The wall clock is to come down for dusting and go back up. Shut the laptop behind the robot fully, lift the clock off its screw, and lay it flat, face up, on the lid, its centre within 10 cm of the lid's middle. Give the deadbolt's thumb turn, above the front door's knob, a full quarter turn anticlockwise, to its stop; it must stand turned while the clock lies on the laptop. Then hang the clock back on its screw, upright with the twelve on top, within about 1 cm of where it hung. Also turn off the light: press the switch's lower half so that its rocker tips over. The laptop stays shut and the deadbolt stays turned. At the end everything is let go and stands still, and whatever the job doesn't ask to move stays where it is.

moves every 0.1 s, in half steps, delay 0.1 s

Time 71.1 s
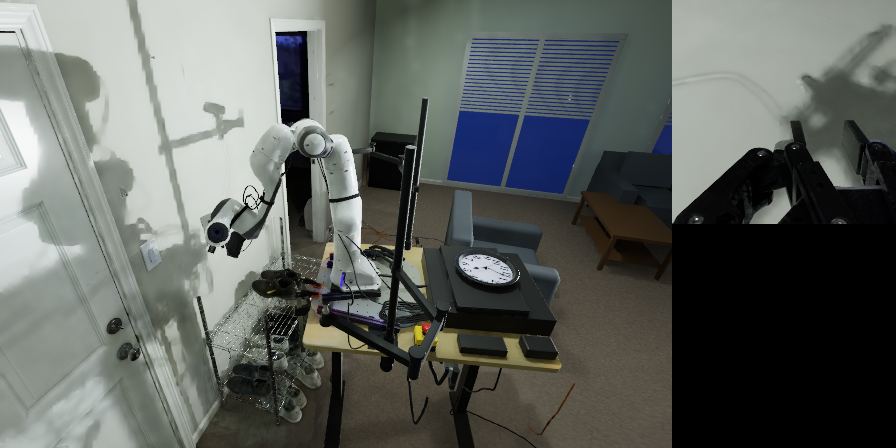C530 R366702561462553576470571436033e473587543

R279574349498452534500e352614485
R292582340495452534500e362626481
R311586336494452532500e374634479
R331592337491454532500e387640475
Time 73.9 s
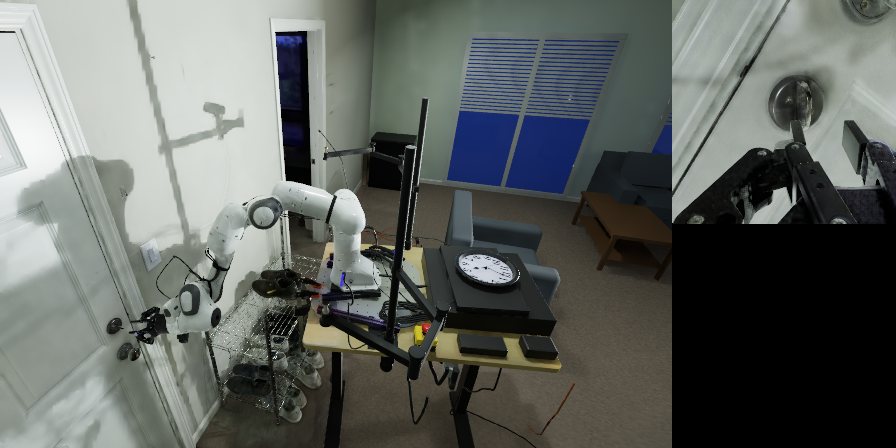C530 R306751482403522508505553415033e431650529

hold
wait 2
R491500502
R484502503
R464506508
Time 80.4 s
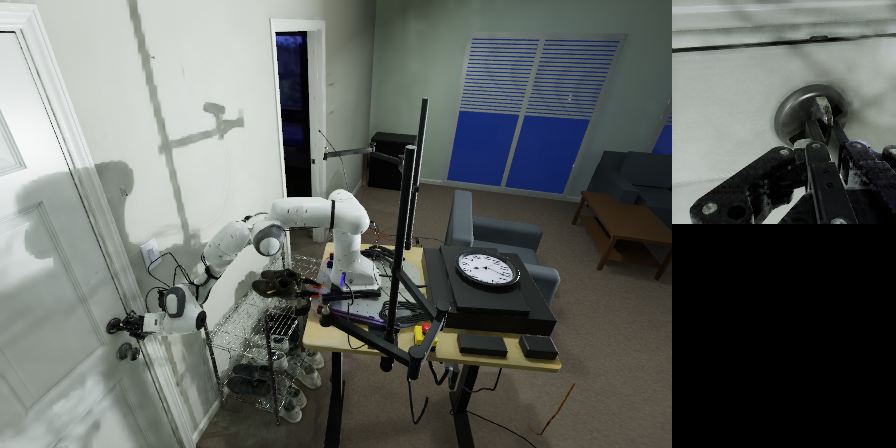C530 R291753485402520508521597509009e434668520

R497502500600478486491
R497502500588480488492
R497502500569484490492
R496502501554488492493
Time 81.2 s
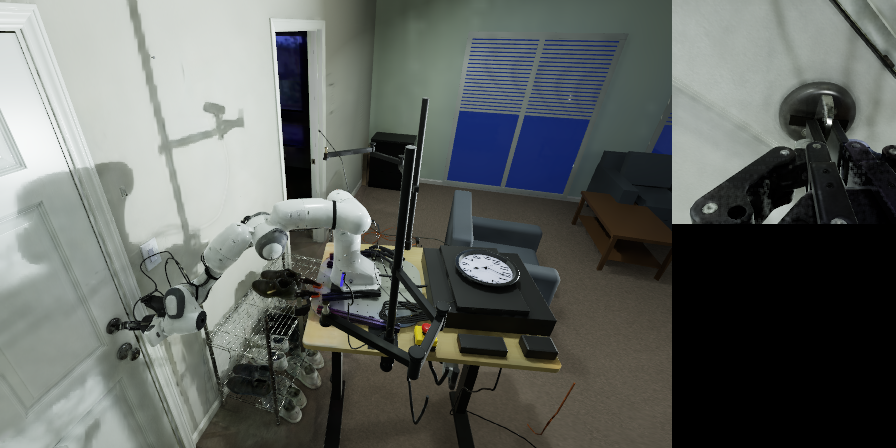C530 R292754484403521508521573565010e435668517

R494500500510498496491
R494500500509498498491
R494500500509498498490
R494500500506498497490
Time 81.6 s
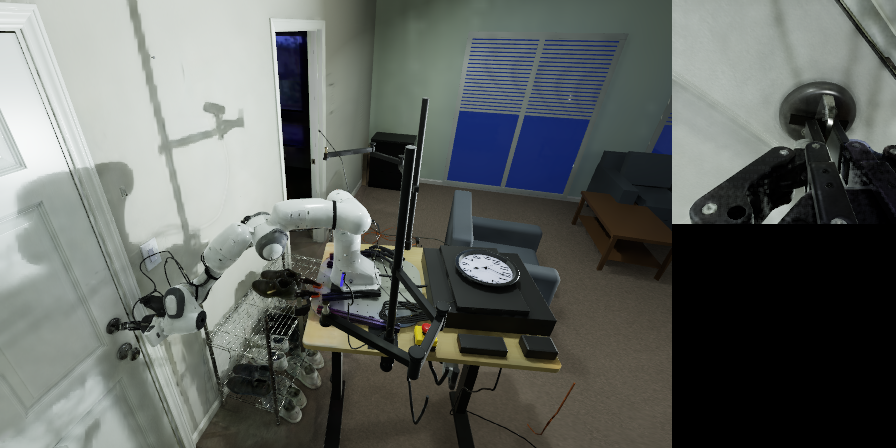C530 R292754484403522508522570568010e435668517

R494500500
R496500501
hold
R497500500500500503515
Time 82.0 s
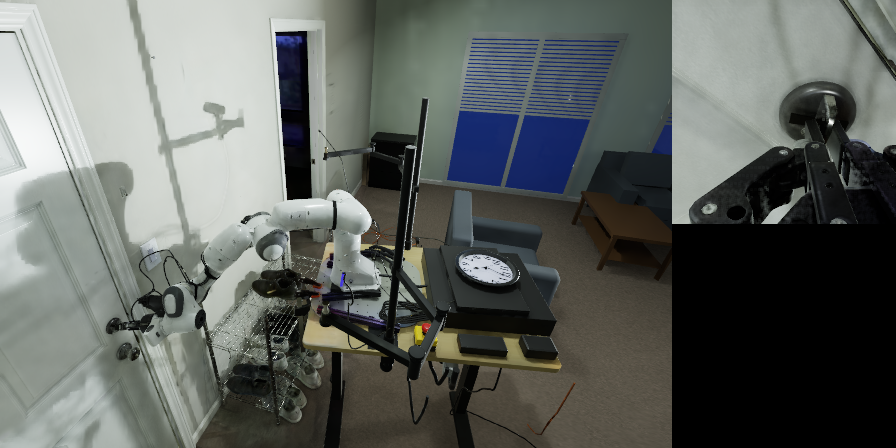C530 R291754485403523508522569569011e435668517

R499500499500500503515
R499500499499500501514
R494490500496502504505
R492482500494502505500
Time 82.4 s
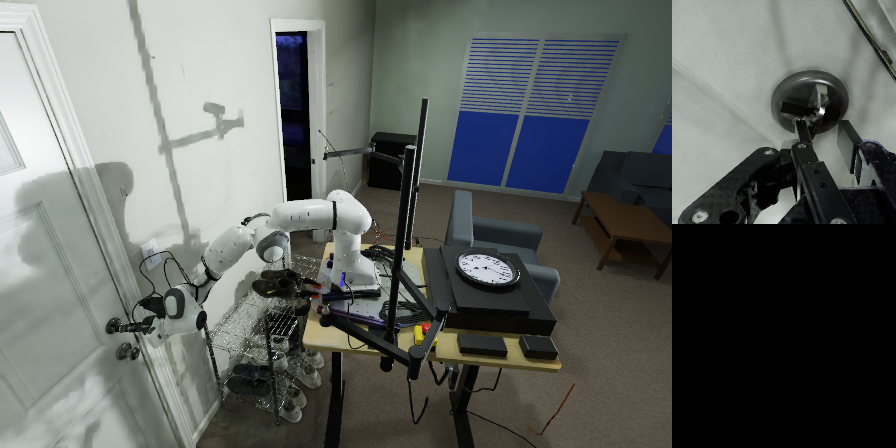C530 R292756484403524508522567571026e436670517

R491482502496502504500
R493486504494502503500
R497490505494502503500
R498494507
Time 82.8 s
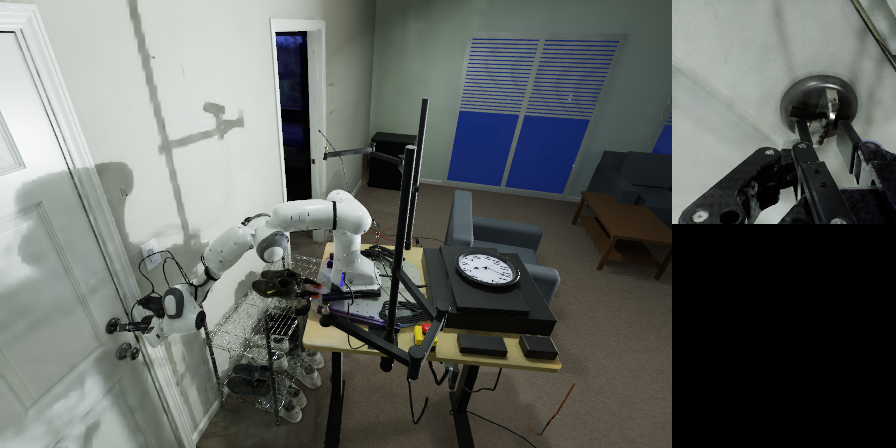C530 R291754484403523507521567571025e436670517

R500498506
R501498504
R507498502
R513498496
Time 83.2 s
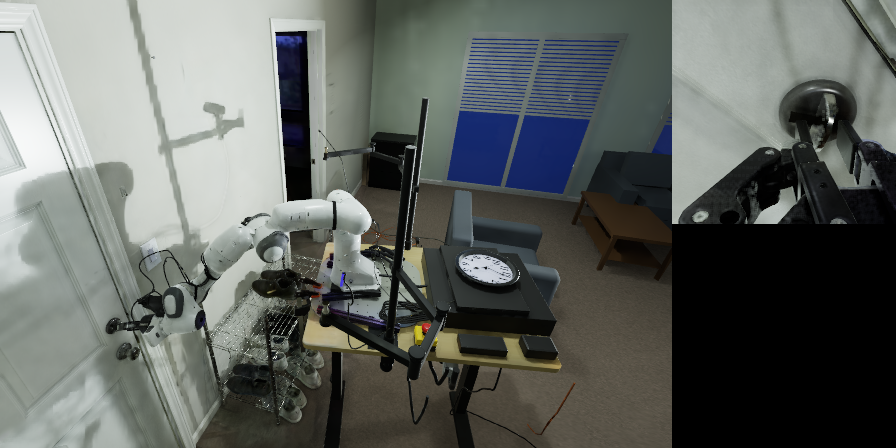C530 R291754484403522508521569569025e436670517

R529498493
R543496485
R563486489508500500500
R577474496514498501500
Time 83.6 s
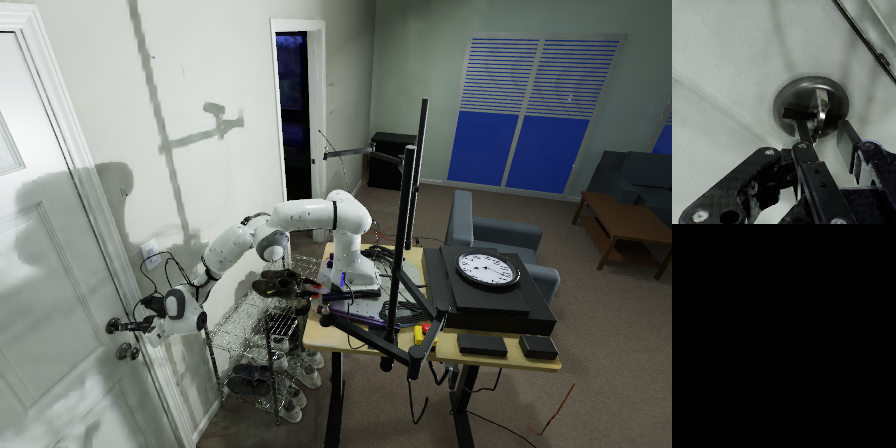C530 R293755484403522509522570568025e436667515

R584458519521500503500
R588446539525502501500
R576450543524502500500
R577438562530504500500
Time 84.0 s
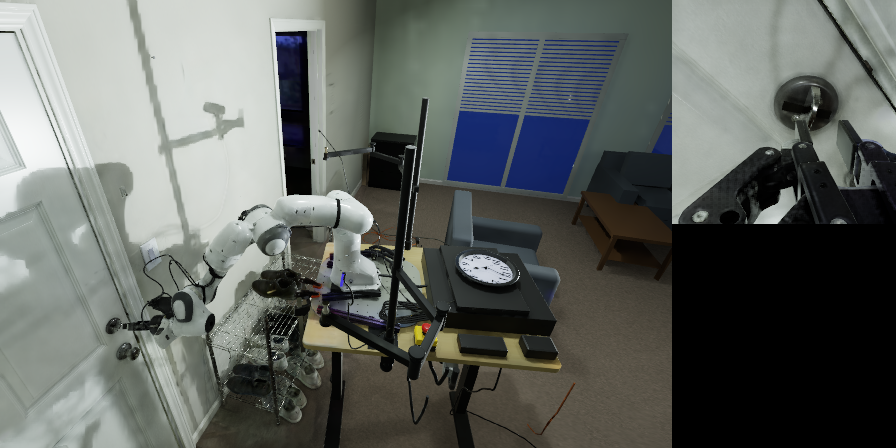C530 R302751487402518513521563574025e439655509

R581428578537504502500
R580418595544506504475
R578412602549506504475
R571408606552506504479
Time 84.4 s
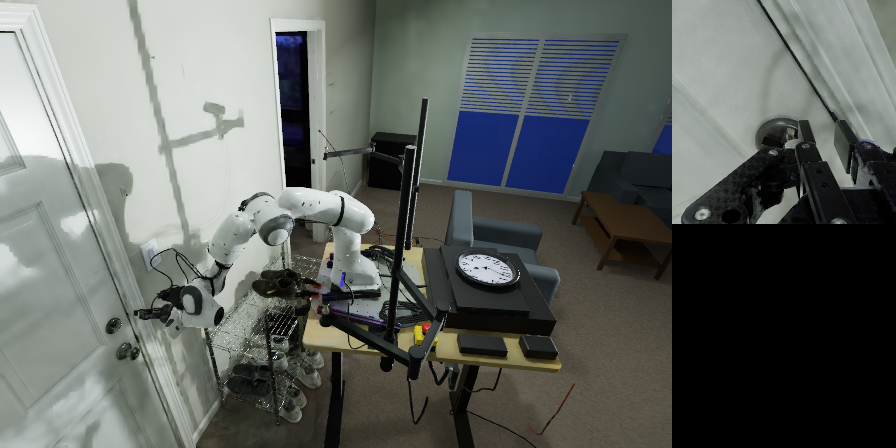C530 R308743497403513518522553582016e441643507

R562406608554508503489
R556408608554508503500
R553408608555508502500
R551410605554506503500
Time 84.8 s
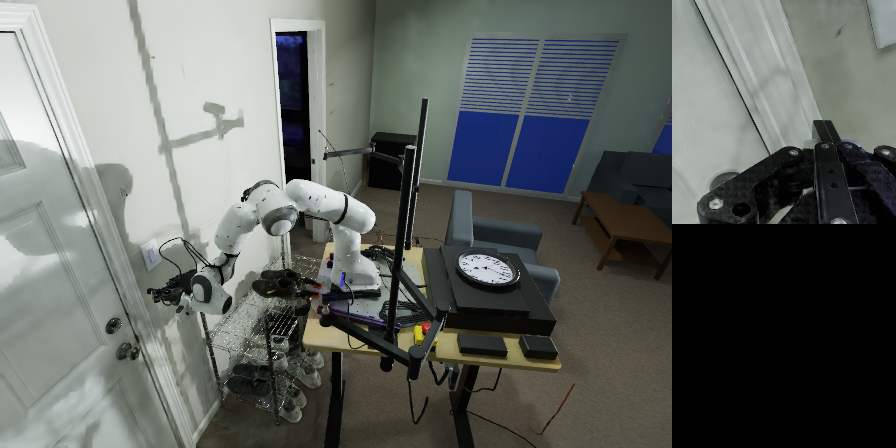C530 R314731515403504526525534591000e445633506

R548412602554506503500
R545420589549504501500
R541428576544504501500
R535444552534502499500
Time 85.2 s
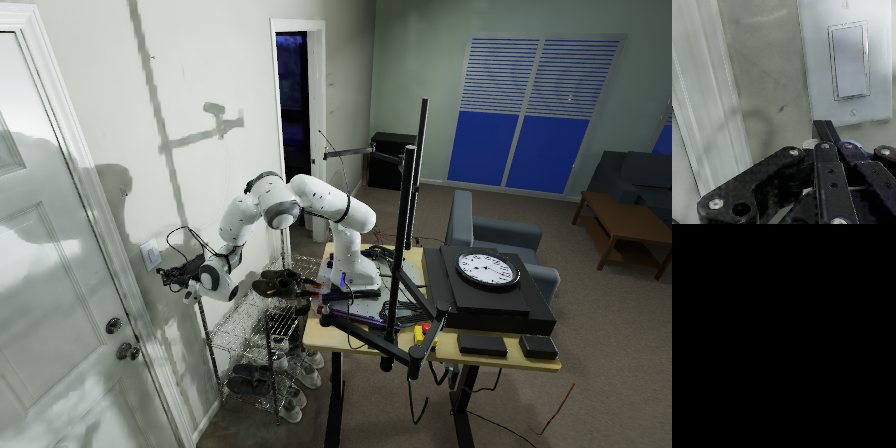C530 R318718533405493531530512595000e448626506

R531458531527502497500
R522472510520500495500
R517482495516498497500
R513488491511496498500
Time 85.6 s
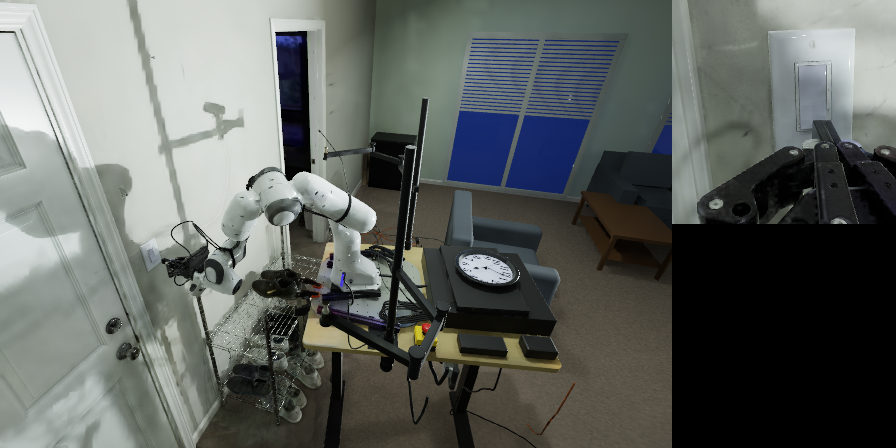C530 R320714539406490532532504595000e449623506

R512490489509496498500
R510492491507496496500
R509492489507498496500
R509492492506498497500
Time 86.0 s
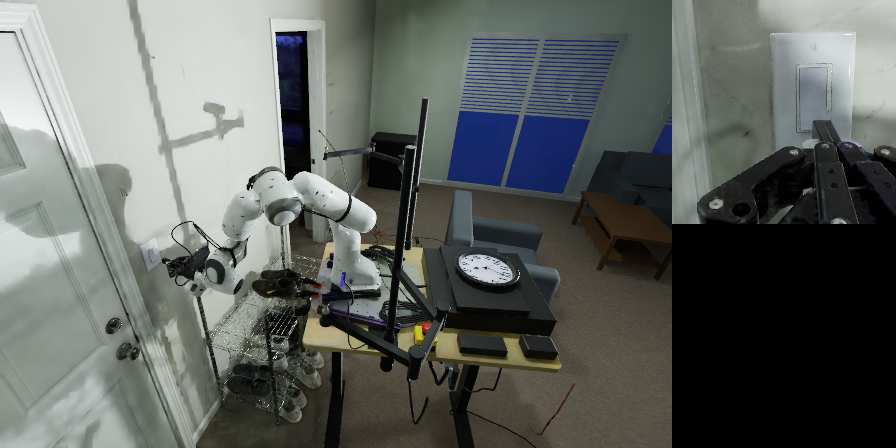C530 R321714538405489531531502595000e450623506

R506492495
R503496497
hold
hold
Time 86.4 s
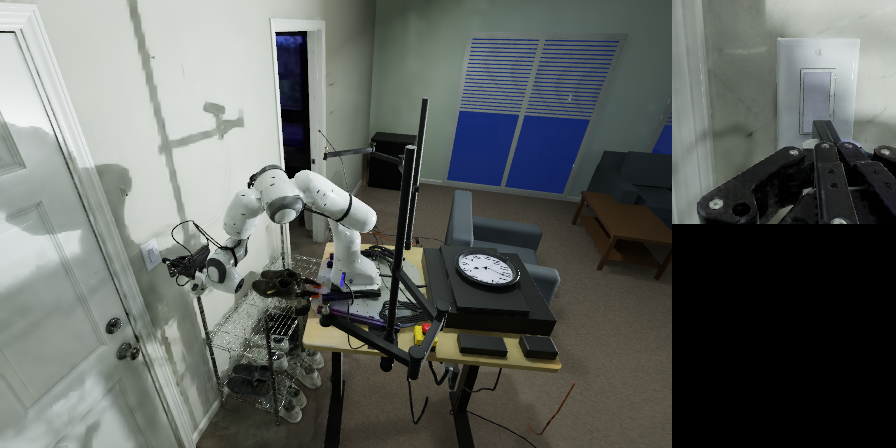C530 R322712537405490530530500595000e451621506

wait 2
R491502502
R484502506
R465504515
R451504523
R449506521
